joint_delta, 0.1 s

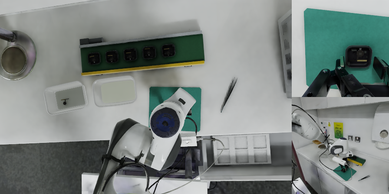R joints -3 3 -15 -133 3 137 -25, 487 -162 33, 1 0 -100, -8 100 -1, 56. Camera 549 -210 917, -1 17 -99, 0 -99 -17

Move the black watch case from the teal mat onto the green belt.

R500492499508494474504508
